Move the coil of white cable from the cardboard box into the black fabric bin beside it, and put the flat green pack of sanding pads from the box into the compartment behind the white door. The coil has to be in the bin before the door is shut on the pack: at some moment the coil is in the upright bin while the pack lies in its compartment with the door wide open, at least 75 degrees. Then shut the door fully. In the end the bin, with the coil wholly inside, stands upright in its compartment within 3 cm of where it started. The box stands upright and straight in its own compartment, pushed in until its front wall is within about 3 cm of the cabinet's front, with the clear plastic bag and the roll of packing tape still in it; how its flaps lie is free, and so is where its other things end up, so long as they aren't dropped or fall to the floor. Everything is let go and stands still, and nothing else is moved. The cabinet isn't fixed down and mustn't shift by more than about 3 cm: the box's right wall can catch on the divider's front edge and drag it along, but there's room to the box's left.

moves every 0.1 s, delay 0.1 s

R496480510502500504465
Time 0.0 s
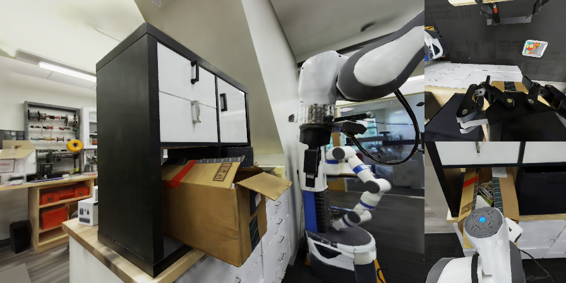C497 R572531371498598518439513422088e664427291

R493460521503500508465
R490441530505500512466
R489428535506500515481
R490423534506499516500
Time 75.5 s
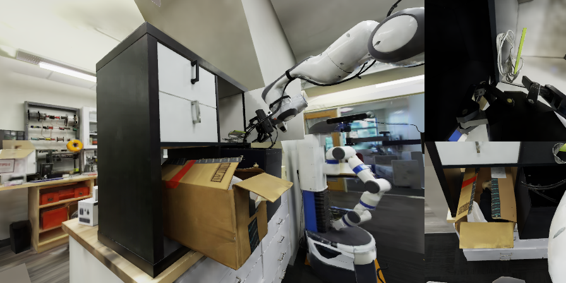C497 R557483496440541568473409531080e625441345

R496475445496504498477
R497479450496504498492
R502486462497503499500
R506489468497503499500
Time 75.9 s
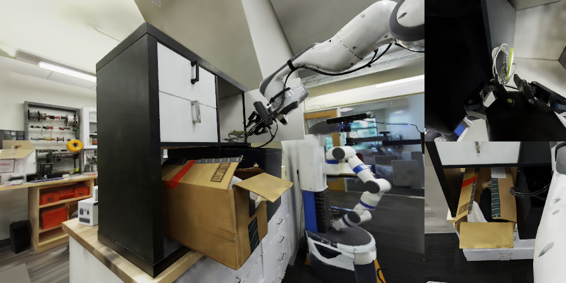C497 R553477485443543570472410533049e627436337

R508491473497503499500
R507490475497503499500
R506489475498502499500
R505489475
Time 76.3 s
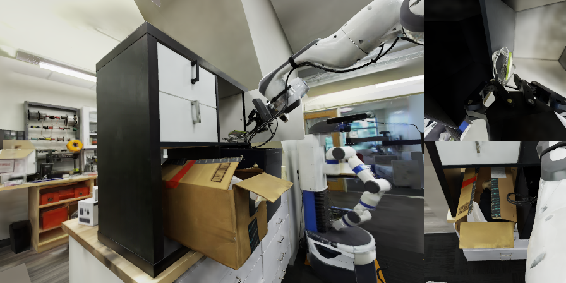C497 R553475481446545571472411536049e628434334

R506489476498502500500
R506489476498502500500
R506490477498502500500
R507491479
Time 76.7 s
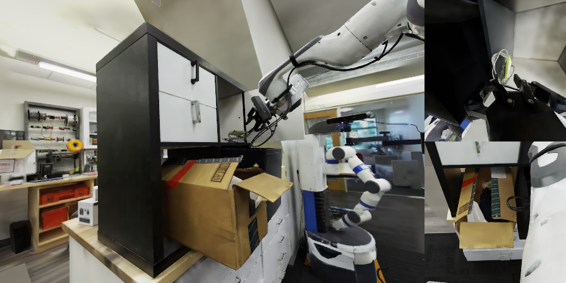C497 R552474478447546571472411537049e629433331

R508493481
R509494484
R509494485
R509494486
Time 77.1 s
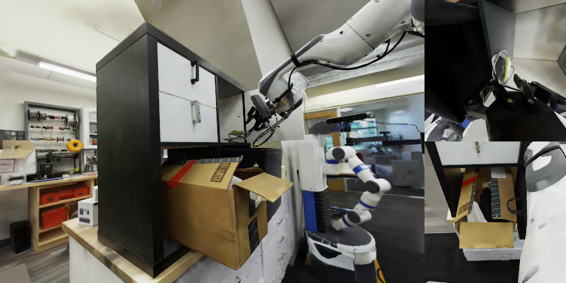C497 R552473477448547571472412537049e630432330

R508494486
R507494486
R505496489
R504499493
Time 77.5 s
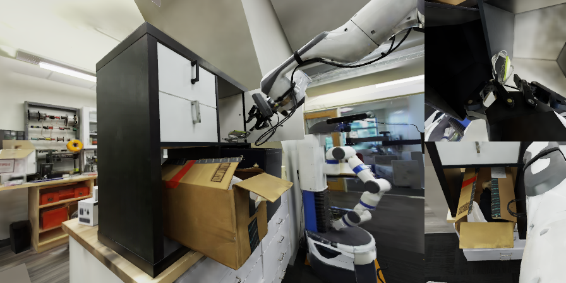C497 R553472475448547571472412537049e631431329

R502501497
R500502501
R498502503
R498501504
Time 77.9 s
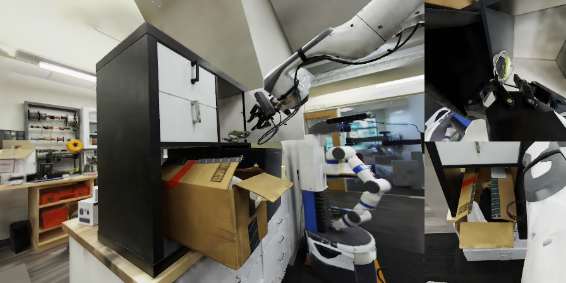C497 R554472472447547571472412538049e633430327

R498500504
R498500504
R498500504
R498500504
R498500504
R498500504
R485502507502501501490
R473503509504502502490
R462504511505502504491
R455506512506503505500
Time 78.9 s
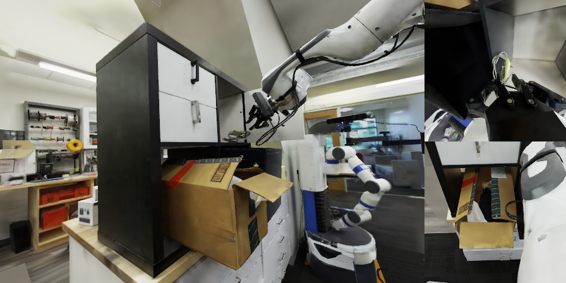C497 R551472473448546572473411537039e631431328

R457507515506503505500
R464507518506503504500
R477504517504502503500
R487503519503501502500
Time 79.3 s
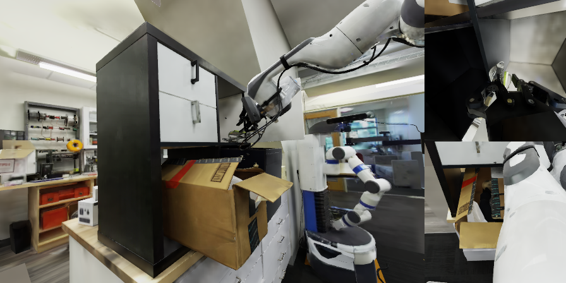C497 R538475474448540575477408533040e623435333

R493501520
R495500519
R494501517
R493502515
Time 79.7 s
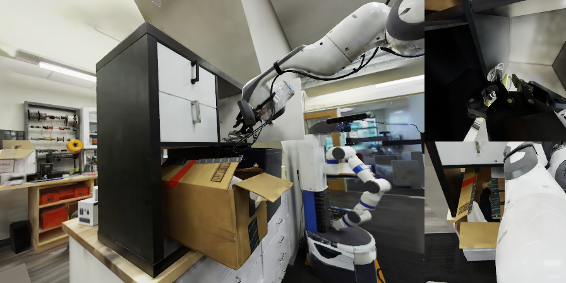C497 R535476478448539576478408532040e620438336

R494502511
R495501511
R496501511
R496501512
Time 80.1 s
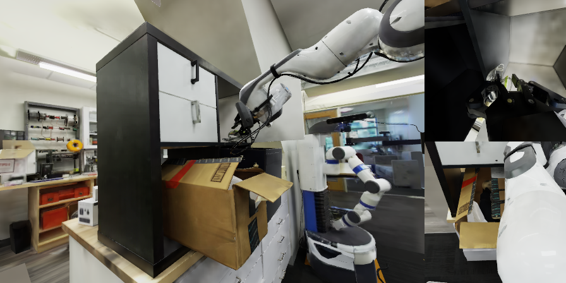C497 R533477481448538576478408531040e617440339

R496502513
R498501511
R499501509
R500500507499500502461
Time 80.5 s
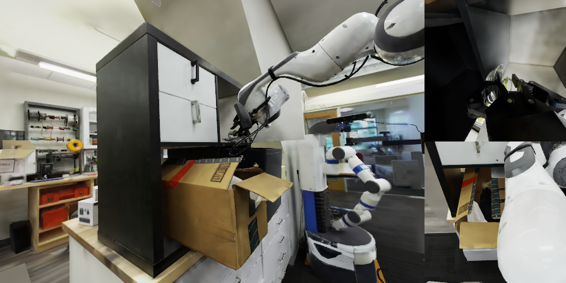C497 R532478482448538577477407530040e616442340

R501499506499500502461
R501499506499500502462
R501499506499500502477
R502503505498500501489
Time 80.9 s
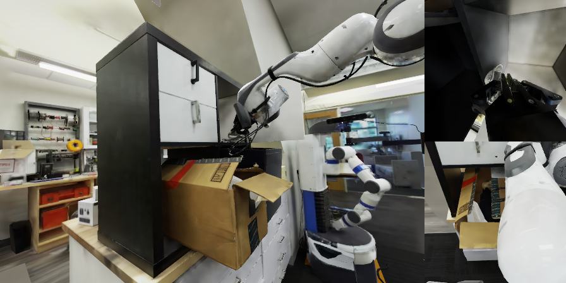C497 R531477483448537577478407530011e616442340

R502507503498500500491
R502507502498500500491
R502507502499501500491
R502507502
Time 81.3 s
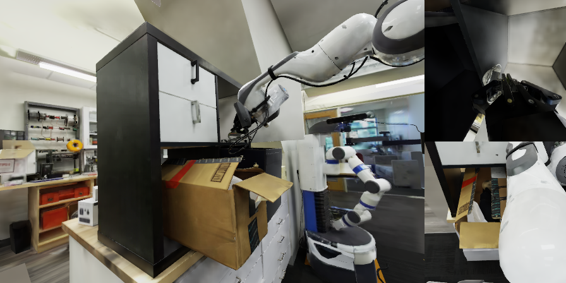C497 R531476484447537576479407530009e616442341

R502507502
R502506501
R502506501
R503506501
R503506501
R503506501
R503506501
R503506501
R503506501
R503506501
R503506501
R503506501
R503506500
R503506500
R503505500
R503505500
R502498498
R500491497
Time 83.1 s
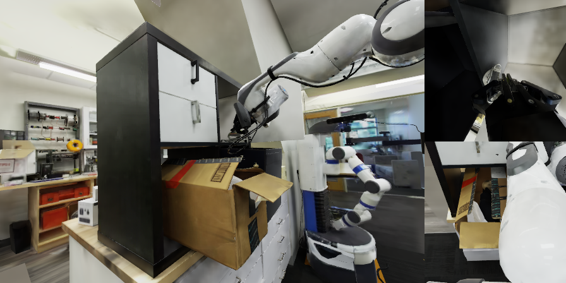C497 R531476484447537576479407530009e616443341

R497485492499499499491
R493480488
R485478479499494498491
R478477470499491498492
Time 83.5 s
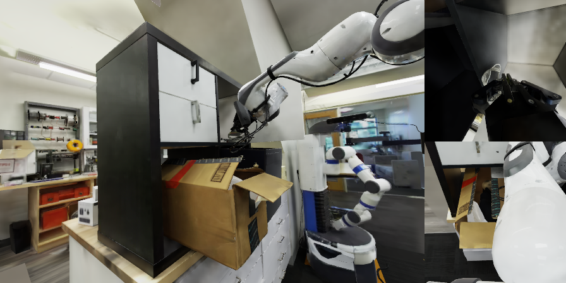C497 R531475484447538576479408532009e615442339

R470477462498486498492
R466477457497483497493
R460476457497478496493
R458475459498475495493
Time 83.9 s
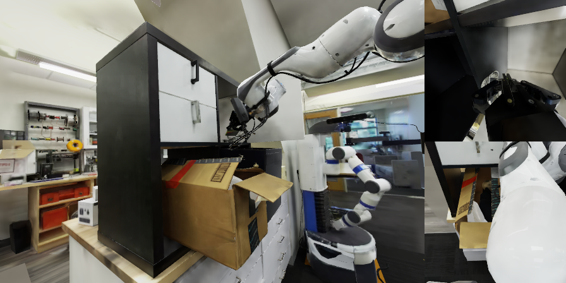C497 R524473479441542569474409533008e615442338

R457479471499475495493
R458483482500477496493
R458489495501480496493
R456496505502482497493
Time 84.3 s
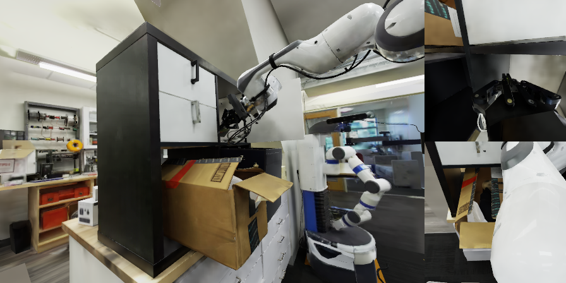C497 R513473471430548552464412532008e616441339

R460502510503487498493
R465505511504490498493
R475504508505493499493
R482501503505495500493
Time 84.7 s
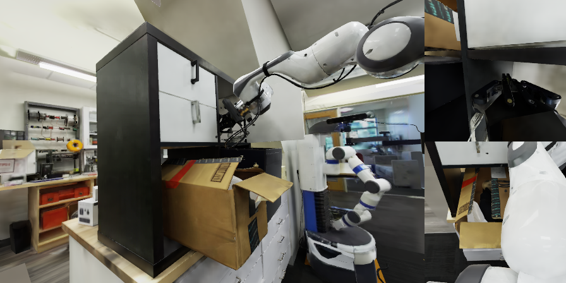C497 R504479472425552541457415529008e612448346

R488497499505496501493
R491496497504497501493
R493499497504498501521
R494501497504498501521
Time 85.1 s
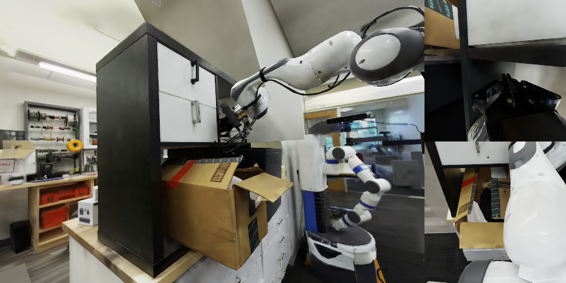C497 R501483474424552539455415527008e610452349

R494504497504499501521
R495501497504499501511
R499494493504499501500
R504493489504498500500
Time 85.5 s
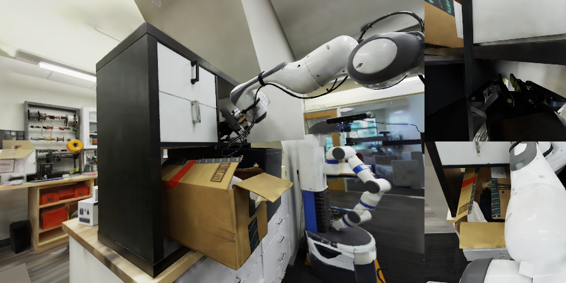C497 R500488475424552539456414527028e609454350

R513492485504499500500
R522492480503499499500
R534488473503501499516
R544485468502503499516
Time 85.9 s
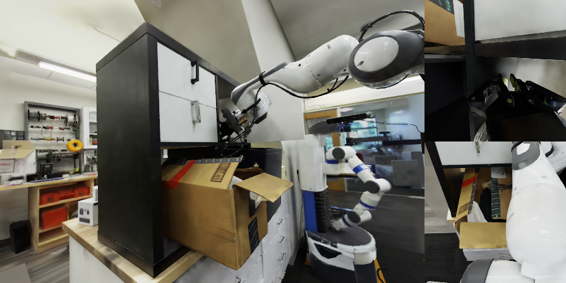C497 R502488476423550541457413526029e610452350

R550479464502507499515
R553478461502511498500
R552474460502513498500
R537474463502509499500
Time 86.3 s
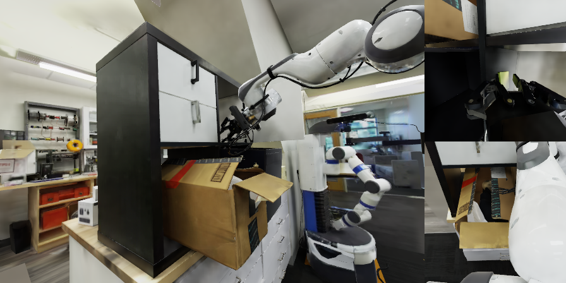C497 R515485474428549548460413529045e616444344

R537474466502509499527
R542476472503510499527
R549476477503513499526
R537479477503509499513
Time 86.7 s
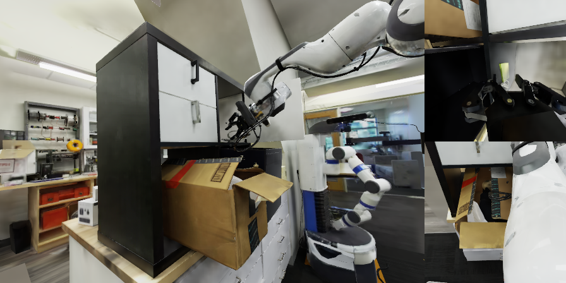C497 R524482470433549556464413533058e621438337

R537481480503508500519
R539483485504507500517
R545484490505508501518
R546485496505508502507
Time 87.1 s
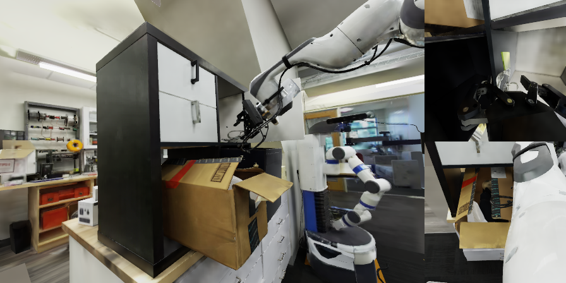C497 R537481471440547565469412536085e625434333

R542485498506506502500
R536484498507505501500
R522483493506502500500
R516481492506501500500
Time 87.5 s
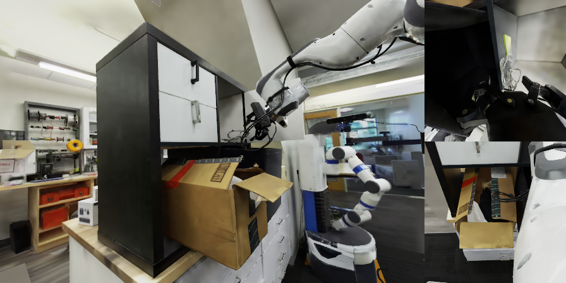C497 R550482476445544571475410537088e628434333

R511480492506501501500
R511479493506501501500
R510478495506501500500
R508477495506500500500
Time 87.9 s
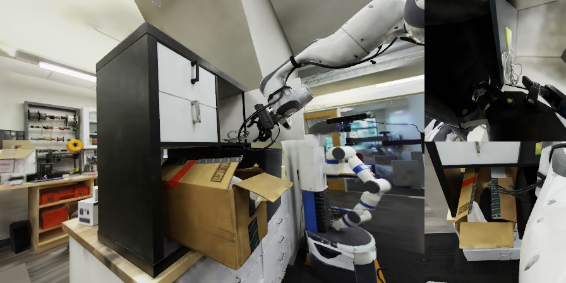C497 R555484477447542573478409536088e628434333

R506478495506500500500
R505478495505500500500
R505479496505500499500
R504480495505500499500
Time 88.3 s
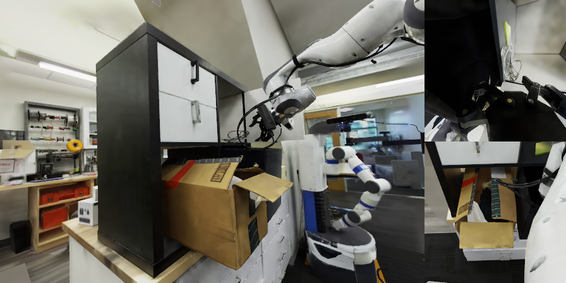C497 R558483479447541575479409535088e629434334

R501481494505500499500
R499481493504499499500
R497480492504499499500
R497481492504499499500
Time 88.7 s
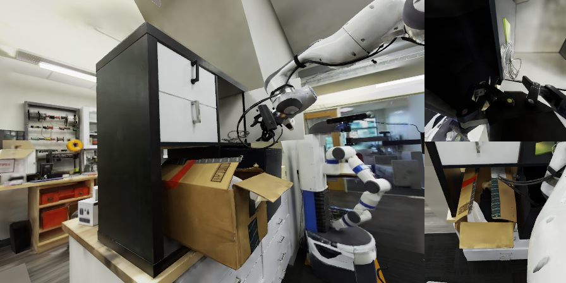C497 R559483479448540575480408535088e629434334

R496481492504499499500
R497481492504499498500
R498483492503499499500
R500487492
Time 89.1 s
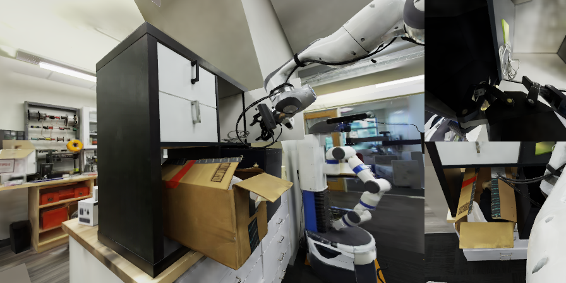C497 R558481479448539576480408533088e629434334

R502492494
R503497496
R503503497
R502506497
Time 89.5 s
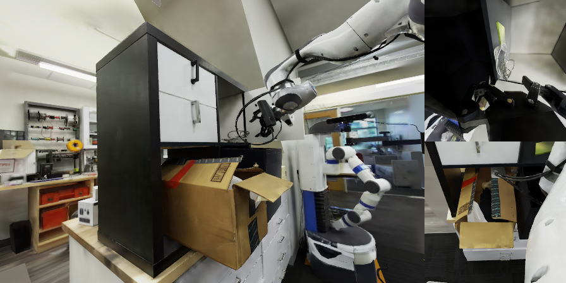C497 R558477478447537577480407531088e630433332

R501506497
R500503497
R499500498
R499499499
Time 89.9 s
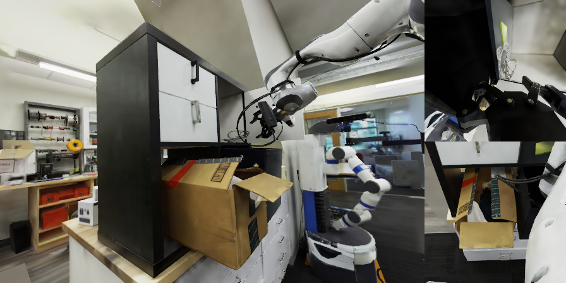C497 R558478478448538576478408531088e630433332

hold
hold
hold
hold
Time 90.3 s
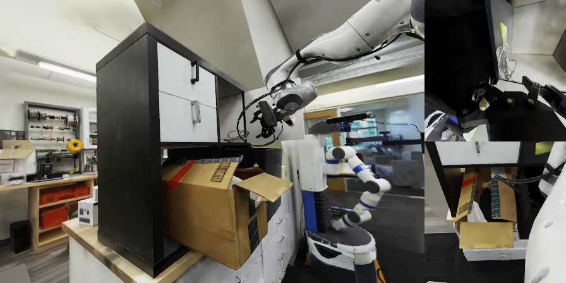C497 R558478477447538576478407531088e630432332

hold
R492502511
R484503521
R477505532
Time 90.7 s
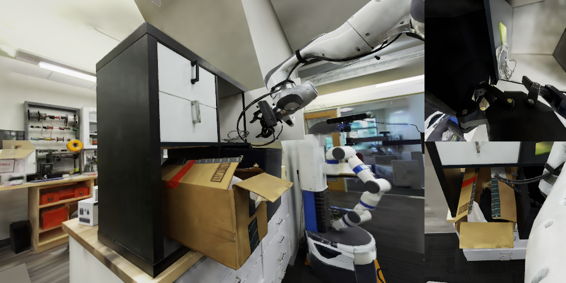C497 R558478477447538576479408532088e630433332

R473508540
R477509538
R479510538
R481509536
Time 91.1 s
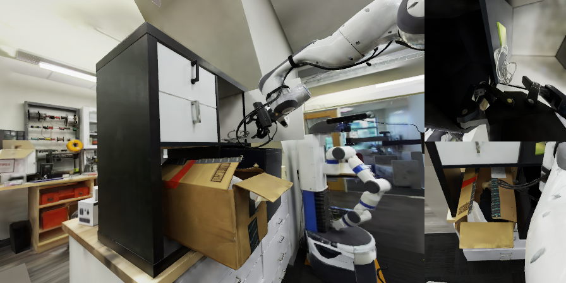C497 R553479482446539575478408533088e627435336

R485505531502502500500
R486504529503502500500
R487504527
R487504526
